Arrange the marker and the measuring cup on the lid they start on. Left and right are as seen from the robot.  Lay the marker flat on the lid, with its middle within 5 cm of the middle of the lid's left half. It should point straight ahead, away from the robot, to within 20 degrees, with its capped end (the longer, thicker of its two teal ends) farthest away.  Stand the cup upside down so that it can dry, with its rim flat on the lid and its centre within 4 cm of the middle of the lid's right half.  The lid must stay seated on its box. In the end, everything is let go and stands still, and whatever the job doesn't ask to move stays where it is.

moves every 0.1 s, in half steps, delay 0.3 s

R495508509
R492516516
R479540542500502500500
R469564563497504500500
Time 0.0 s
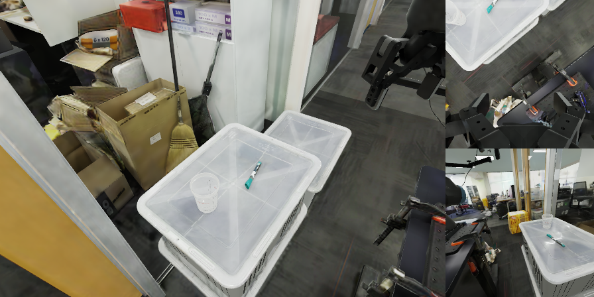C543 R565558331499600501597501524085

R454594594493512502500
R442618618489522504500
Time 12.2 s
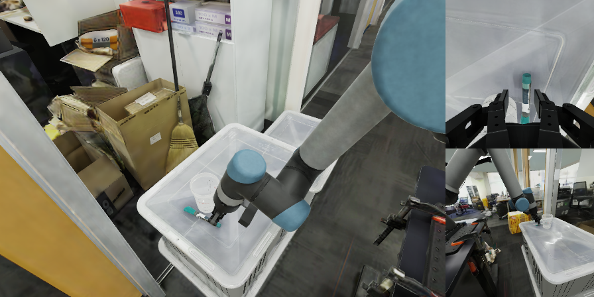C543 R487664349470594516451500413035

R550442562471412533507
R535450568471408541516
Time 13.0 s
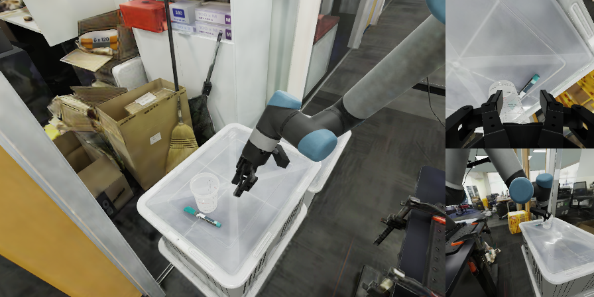C543 R501650363454584473513476404051

R466504570479426579519
R457512565478432580513
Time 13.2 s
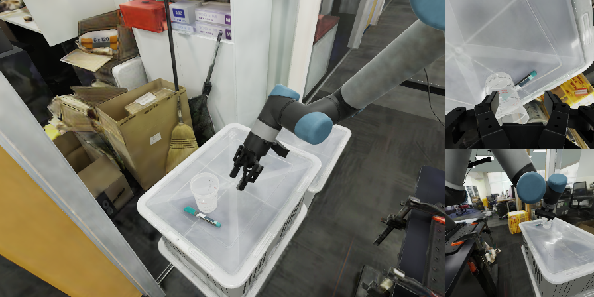C543 R501649367450576459534474410062

R452520562480438582512
R450526557483452568505
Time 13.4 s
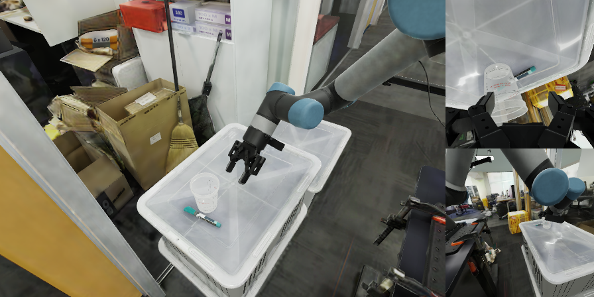C543 R499648372448566446553476419072

R451532553486464555500
R461534541489478538500
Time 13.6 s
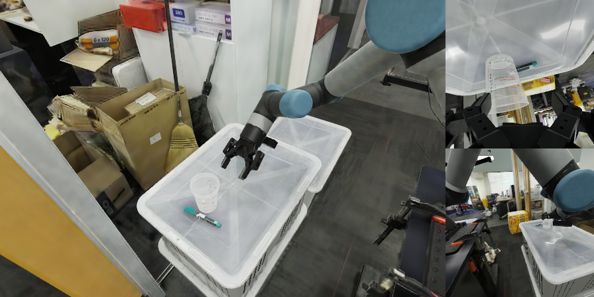C543 R496649376447555435568483429081

R473536530494488523500
R483526517497494513500
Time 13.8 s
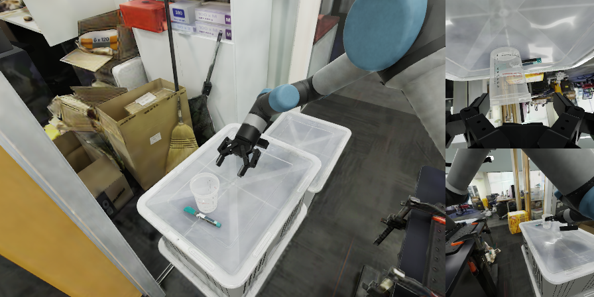C543 R493651379447544427578491438084

R491518508498498506500
R495510503
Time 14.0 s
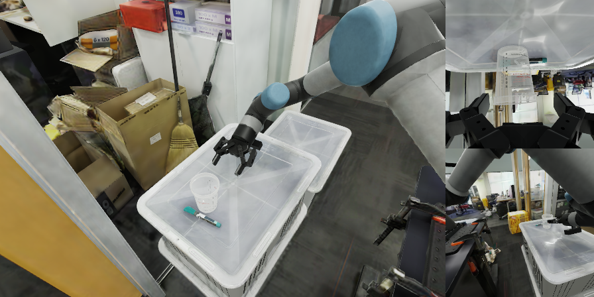C543 R491653382448537423582497443085

R497506500
hold
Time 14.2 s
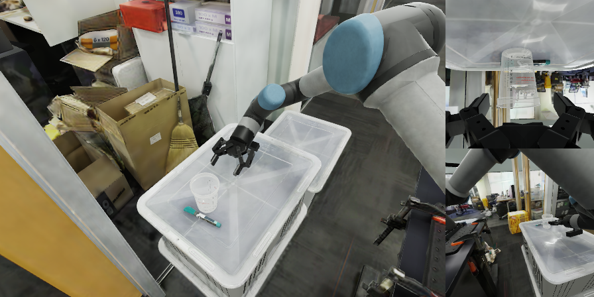C543 R490654383448535422583500444085

hold
hold
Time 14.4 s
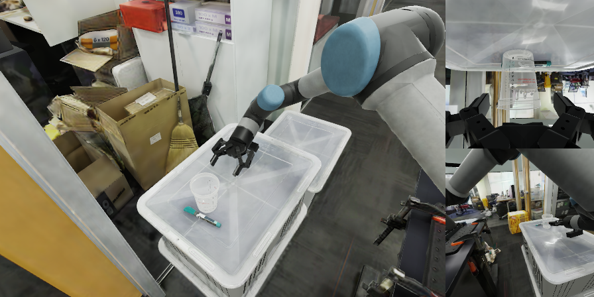C543 R489655384448535422583500444085

hold
hold
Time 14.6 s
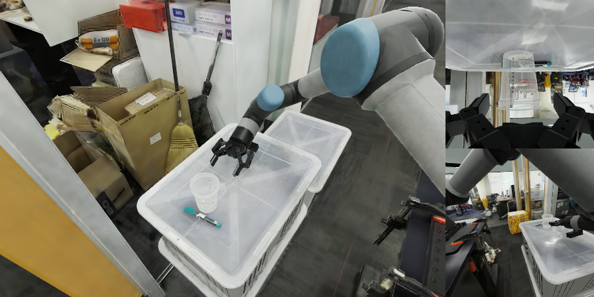C543 R489655384448534422583500444085

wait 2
R494502492
R486506483
R469514462493500505500
R455522442488500508500
R444528426484500510500
R439532416483500512500
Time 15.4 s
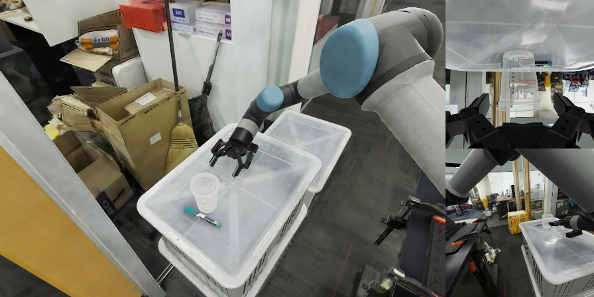C543 R488656383448534422583500444085

R442530419484500510500
R449528424488500508500
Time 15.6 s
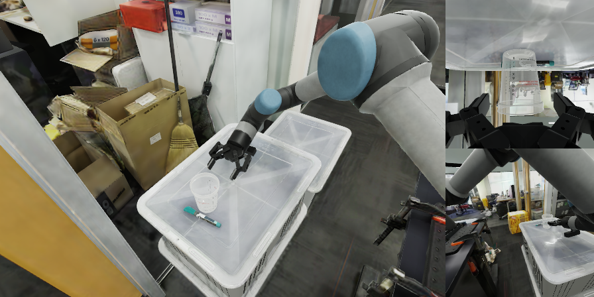C543 R486657380447532421583500444085

R457524436493500505500
R464520447
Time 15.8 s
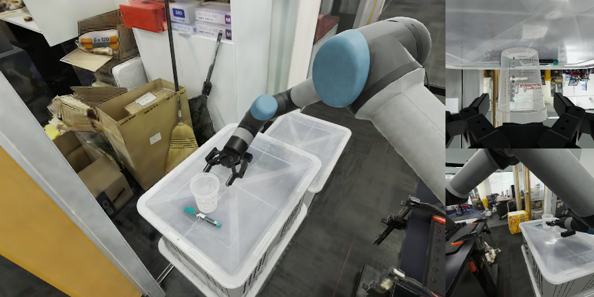C543 R482659375446527420583500444085

R473516457
R480514468
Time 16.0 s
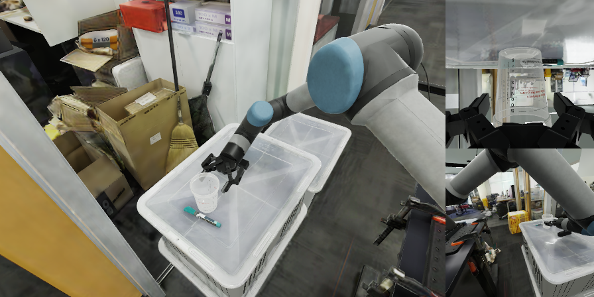C543 R479660370446524419583500444085

R488510477
R493508486
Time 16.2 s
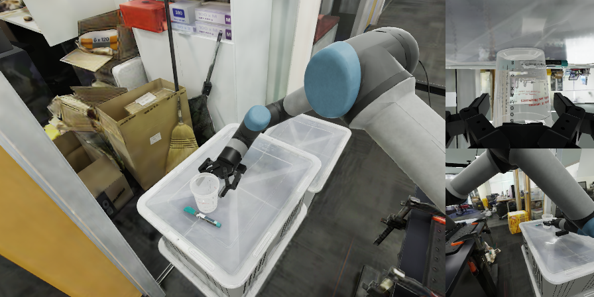C543 R476662367446523419583500444085

R496504492
R498504496
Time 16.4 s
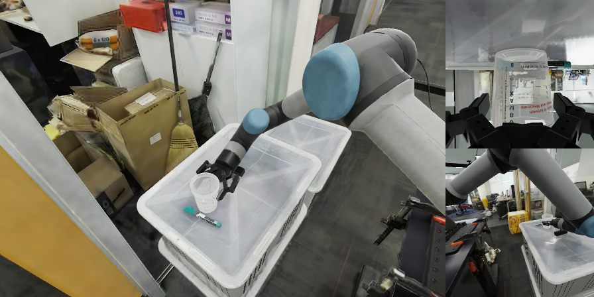C543 R475662365446523419583500444085

R500502497500500500460
R500502497500500500460
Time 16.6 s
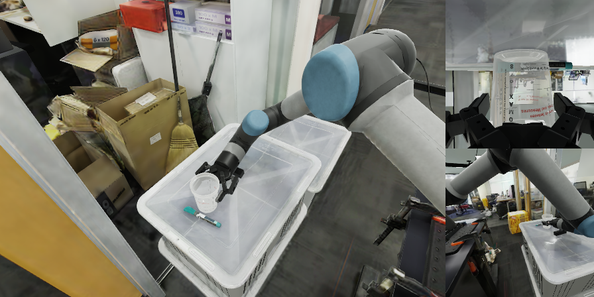C543 R475663364446523419583500444085

R501502498500500500460
hold
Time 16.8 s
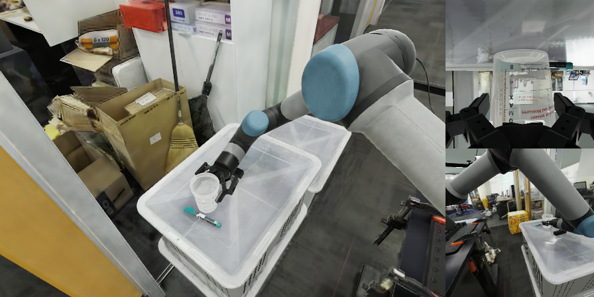C543 R474663364446523419583500444085

R501492498500500500460
R501482498498500499460
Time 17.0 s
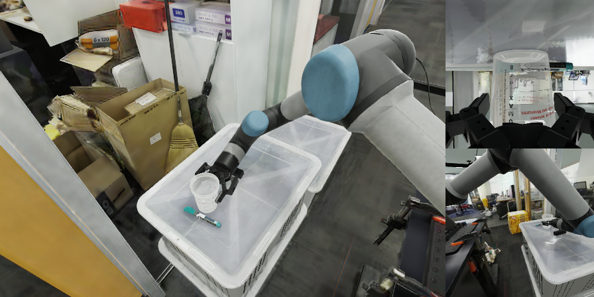C543 R474663364446523419583500444081

R501458498498500499460
R500436500
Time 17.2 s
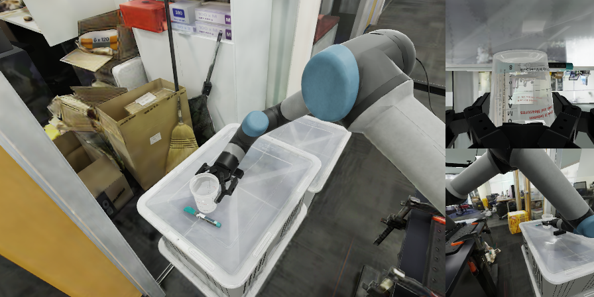C543 R474663363446523419583500444078

R499430502
R500432503
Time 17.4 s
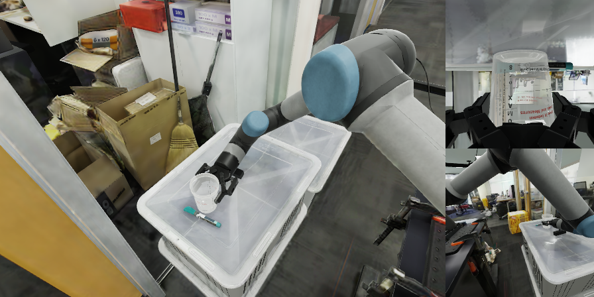C543 R474663363446523419583500444078

R499448504
R499462504
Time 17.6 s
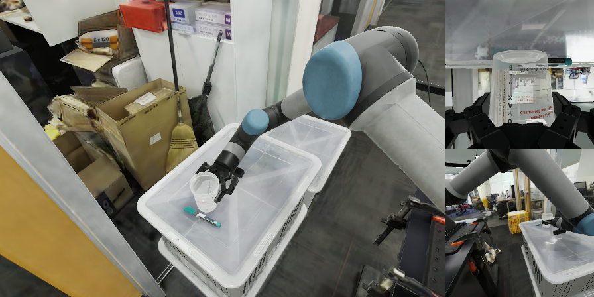C543 R475660363446522419583499444078

R499474504
R499482504
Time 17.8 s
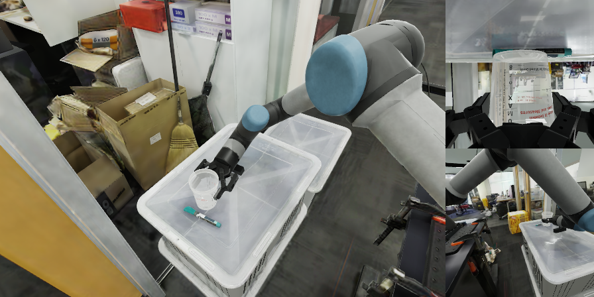C543 R475657363446522419583499444078

R499486504
R500488503
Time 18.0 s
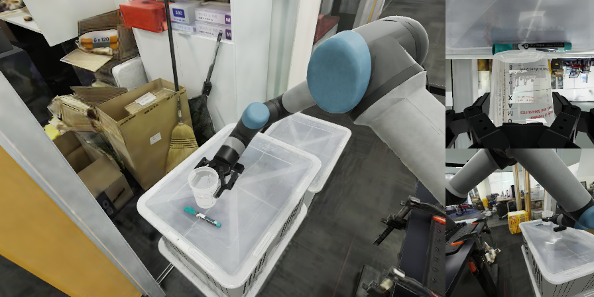C543 R475655363446522419583499444078

R500492503
R499496502
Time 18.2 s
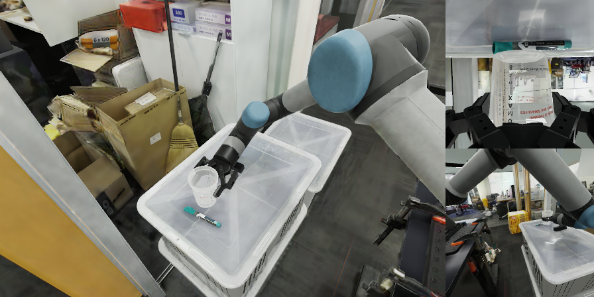C543 R474654363446522419583499444078

hold
hold
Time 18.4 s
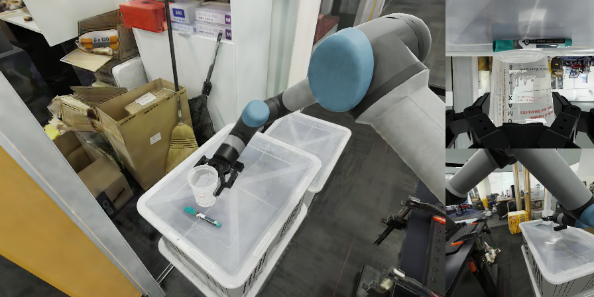C543 R474653363446523419583499444078

hold
hold
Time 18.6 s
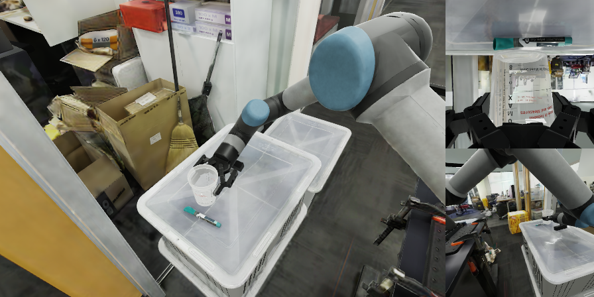C543 R474652363446523419583500444078

R506498508502500504490
R513492516504498508490
R530482535519494531490
R546474551532490552490
R559470567555486587490
